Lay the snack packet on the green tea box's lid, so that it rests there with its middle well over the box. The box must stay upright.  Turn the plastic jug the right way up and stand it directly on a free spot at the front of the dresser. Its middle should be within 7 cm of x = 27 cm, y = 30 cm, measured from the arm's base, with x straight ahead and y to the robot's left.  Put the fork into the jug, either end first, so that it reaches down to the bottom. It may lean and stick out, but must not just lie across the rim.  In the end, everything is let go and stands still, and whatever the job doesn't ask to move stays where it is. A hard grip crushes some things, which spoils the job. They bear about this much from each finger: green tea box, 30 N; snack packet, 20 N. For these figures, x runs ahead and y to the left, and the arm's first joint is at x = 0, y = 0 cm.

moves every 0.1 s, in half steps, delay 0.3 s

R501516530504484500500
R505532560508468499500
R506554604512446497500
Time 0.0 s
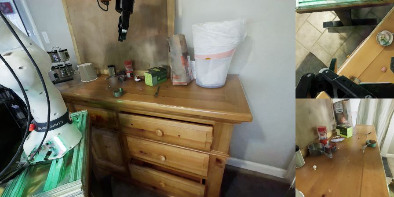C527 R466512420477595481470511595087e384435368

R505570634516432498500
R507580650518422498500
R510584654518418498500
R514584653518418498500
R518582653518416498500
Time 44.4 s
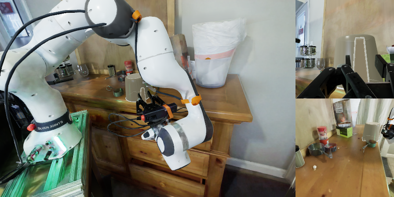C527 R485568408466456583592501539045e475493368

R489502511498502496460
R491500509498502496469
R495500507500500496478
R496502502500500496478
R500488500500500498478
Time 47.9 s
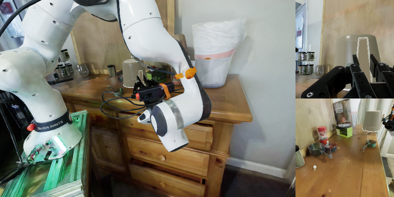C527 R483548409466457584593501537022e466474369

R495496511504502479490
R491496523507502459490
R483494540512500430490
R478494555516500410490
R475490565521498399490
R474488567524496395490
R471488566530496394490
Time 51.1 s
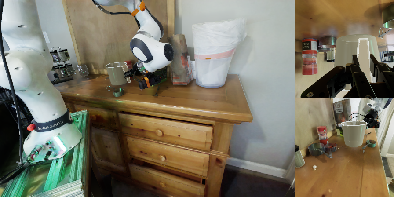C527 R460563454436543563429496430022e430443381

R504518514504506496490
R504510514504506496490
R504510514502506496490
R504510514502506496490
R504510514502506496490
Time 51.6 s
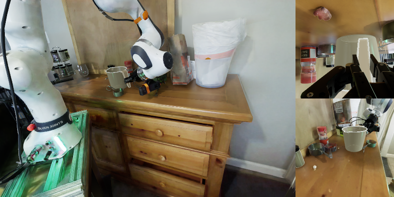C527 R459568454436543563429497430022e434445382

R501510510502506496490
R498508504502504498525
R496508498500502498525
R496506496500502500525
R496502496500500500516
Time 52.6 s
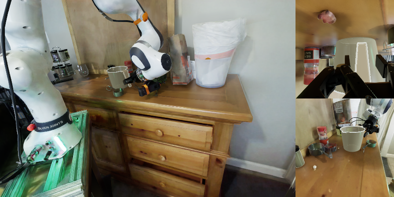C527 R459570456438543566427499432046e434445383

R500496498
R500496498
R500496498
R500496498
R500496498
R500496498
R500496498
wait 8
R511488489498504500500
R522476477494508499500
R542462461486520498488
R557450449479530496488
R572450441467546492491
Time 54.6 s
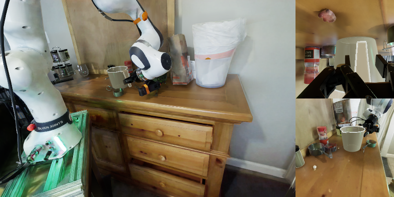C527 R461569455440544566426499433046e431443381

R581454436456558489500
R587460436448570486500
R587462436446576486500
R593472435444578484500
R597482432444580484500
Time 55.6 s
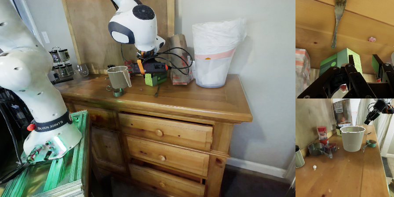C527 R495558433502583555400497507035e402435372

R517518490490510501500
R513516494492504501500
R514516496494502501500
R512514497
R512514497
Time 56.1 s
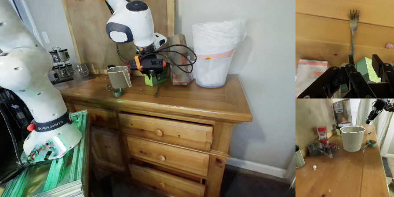C527 R499559430510587548402500520035e401435373

R510512499
R510508501
R509504505
R509498505
R506496503
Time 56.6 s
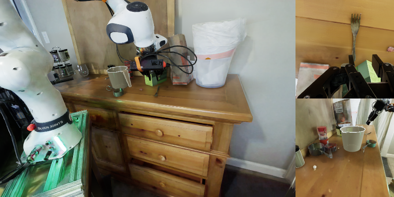C527 R499561429510588546402500521035e402435373

R504496502
hold
hold
hold
hold
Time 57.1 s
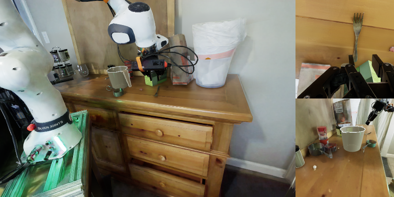C527 R501560430510588546402500521035e404435374

R499524508500500500492
R502546514500498500493
R507576525500498500494
R511596539
R515598545
R517594544
R516574534
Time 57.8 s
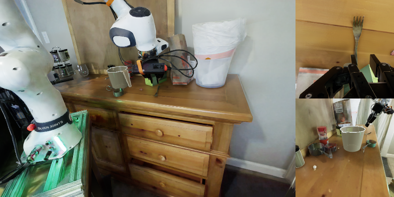C527 R501568432509589545402499521027e410436376

R515556526
R512536517
R509522511502498496500
R507510507501498494500
R505506505
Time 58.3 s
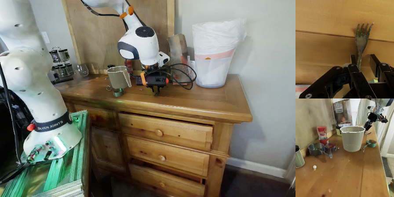C527 R502581437507589545402498521027e423440382

R502506504
R500506502
R500506502502500496473
R500506502502500496473
R498506502500500498475
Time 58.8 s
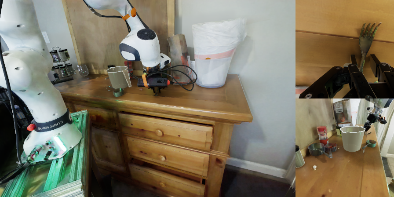C527 R503582438508589546402498520027e425441382

R498506500500498498486
R498506498500498498494
R498506498500500500495
R498486498500500500495
R498464498
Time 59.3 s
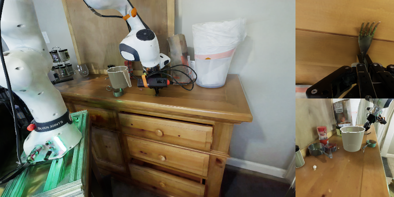C527 R503582438509588546402500520006e425441383

R498422498
R498380498
R488344501
R476326501
R463348496
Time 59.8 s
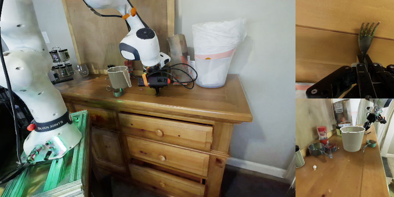C527 R505578438510589546402501519006e421440381

R454380489
R455428479496502504495
R461464474495502507495
R469486473495502507495
R475494475495502507495
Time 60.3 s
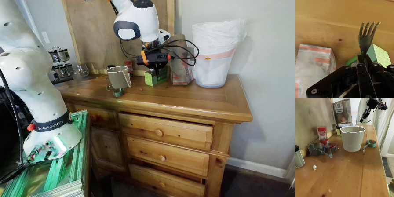C527 R505553442511587548402502519006e407435376

R477494476495502507495
R479492478495502507495
R484488482496502504495
R488488487
R493490493
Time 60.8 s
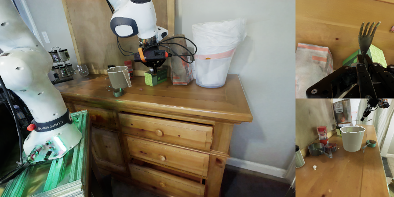C527 R502553441509588547402501519006e403435374

R496496496
hold
R500504502
R502504502
R504504504
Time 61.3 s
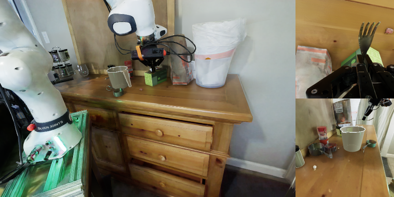C527 R500551439509588546402500520006e400435373

R504502504
R504502504
R504502504
R504502504
R504502504
R504502504
R504502504
R504502504
R504502504
R504500504
R504500504
R504498502
hold
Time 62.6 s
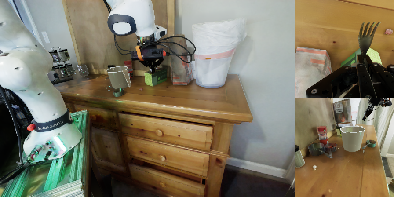C527 R500552439509588546402499520006e400435373

hold
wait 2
R477480511488500501495
R452460522474500505495
R418426538459502509495
R391396547447504510495
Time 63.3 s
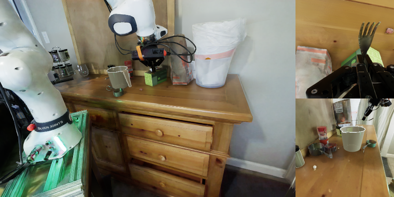C527 R501551439509589545402500519006e398435374

R376378545441506509495
R376372539437508509495
R373390537433508510495
R378410538433508510495
R373446549431508512495
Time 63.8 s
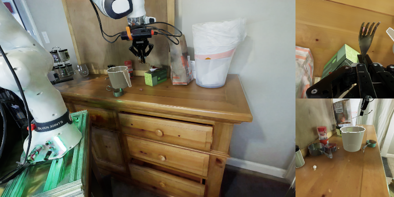C527 R482536451501599514401499516006e390435375

R370474559431508514495
R379512564437506515495
R391538567446506516495
R422576553461506515495
R446604540475506513495
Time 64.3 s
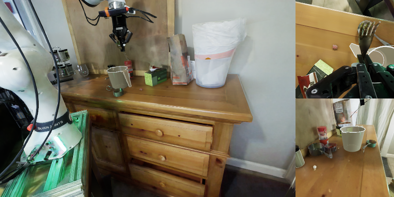C527 R455525459498595470402503518006e392436381

R469622524485506510495
R480630514491506507495
R485624510496504502495
R486618502
R488594497
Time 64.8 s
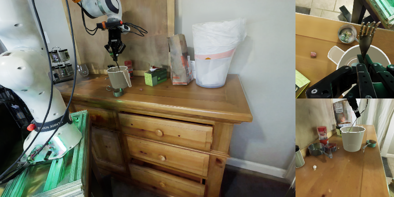C527 R445543466491589455402499519006e413439391

R489572495
R491546495
R491530495
R493516493
R493510493
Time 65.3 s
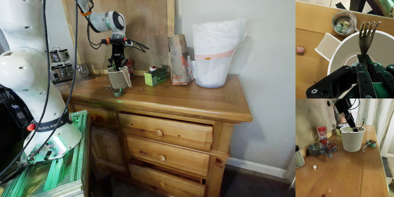C527 R444560467489589455402497520006e423444395

R493506491497500494495
R493506491
R493506491497500494518
R493506491498502496519
R493504491498500496517
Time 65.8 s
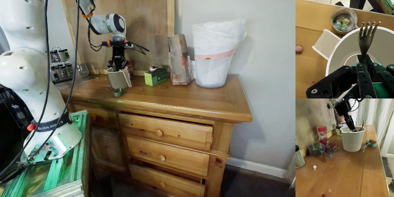C527 R444562468489589455402498520006e424444396

R495502493498500496508
R499498494
R502496496
R502496498
R502496498
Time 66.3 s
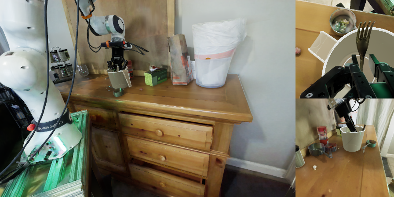C527 R443563467490588454402499520024e424444397

R502496498
hold
hold
hold
hold
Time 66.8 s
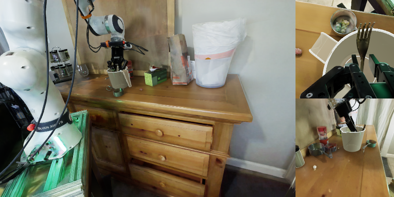C527 R443562467491588454402500520024e423444397

hold
R501486506
R501472512
R503444522
R503420530
R502388534
R498370538499500506500
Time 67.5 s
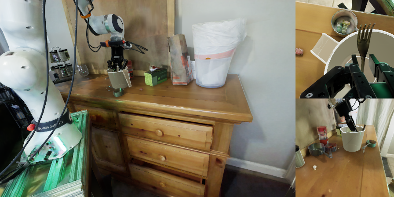C527 R444561467492589454402502520024e422444396

R492362535499500510540
R489362529499500510540
R488388519499500512540
R487414512499500512540
R485448506499500512540
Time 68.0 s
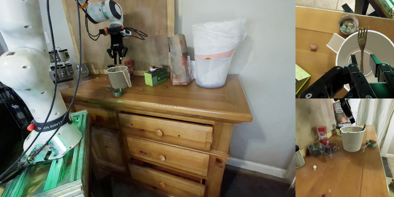C527 R447540473495589454402505520037e418442395

R484472504500498514531
R484486502498498514521
R486490502497500512512
R486490504497500512500
R486490504499500512500
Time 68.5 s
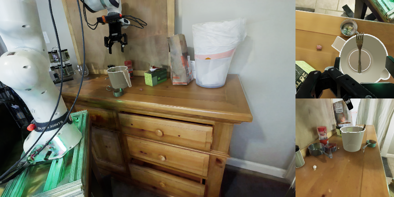C527 R447530474495589455402505520085e416441394

R489492505499500510500
R495496507499500508500
R499502506
R499504506
R500506504
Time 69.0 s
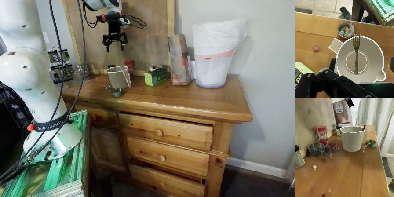C527 R445529473492588454402502520087e416441394

R500502500
hold
hold
hold
hold
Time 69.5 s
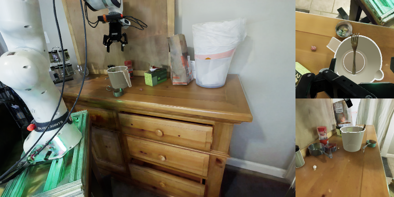C527 R445530474490588454402499520087e418442395

R502498496
R502498496
hold
hold
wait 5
R500504498
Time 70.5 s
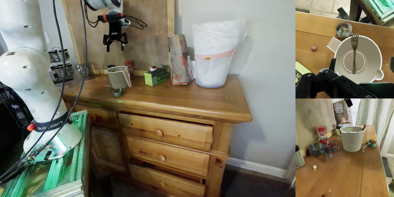C527 R445529474490588454402499520087e418442395

R500504498
R500504498
R500504498
hold
hold
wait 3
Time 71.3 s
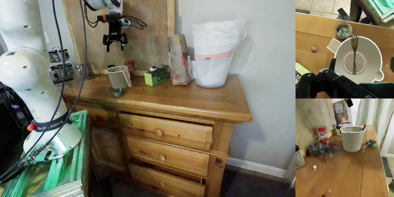C527 R445529474490588453402500520087e418442395

hold
hold
hold
hold
hold
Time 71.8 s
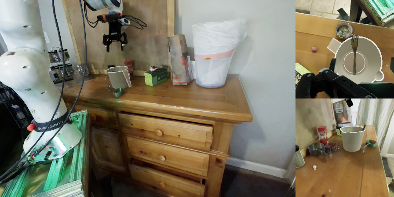C527 R445529474490588453402500520087e417442395

hold
hold
hold
hold
hold
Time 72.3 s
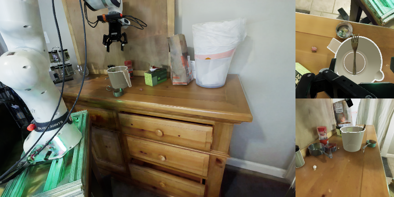C527 R445529474490588454402500520087e417442395

done
